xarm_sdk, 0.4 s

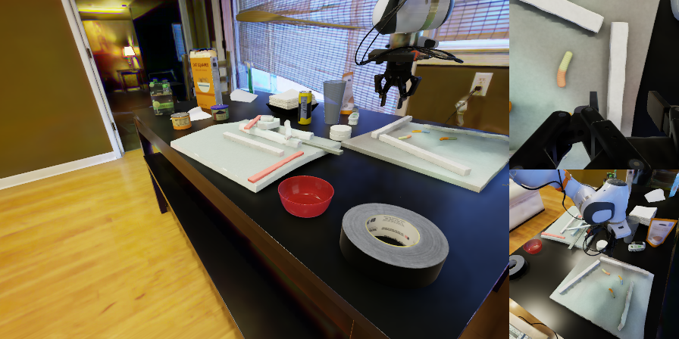R 567 -389 123, 2 -1 -100, 100 1 2, 52. Camera 180 503 337, 71 -53 -46, -62 -78 -6
arm.set_servo_cartesian([566.8, -389.2, 122.8, 179.1, 0.5, 90.8])
arm.set_gripper_position(496)

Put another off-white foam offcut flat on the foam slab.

arm.set_servo_cartesian([574.9, -414.6, 105.6, 180.0, -0.2, 91.1])
